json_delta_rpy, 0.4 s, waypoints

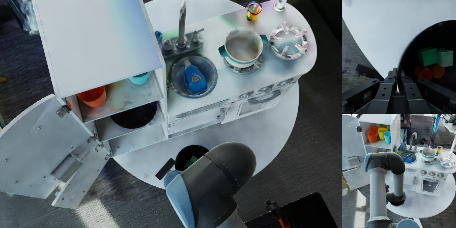R 451 237 -360, 8 -16 -98, 45 -88 18, 4. Camera 311 338 1119, 27 -10 -96, -35 -94 0

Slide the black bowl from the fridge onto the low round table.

{"arm": {"position": {"x": 1.7, "y": -12.8, "z": -19.2}, "rotation": {"roll": 0.0, "pitch": 0.6, "yaw": -4.0}, "grip": 0.00}}
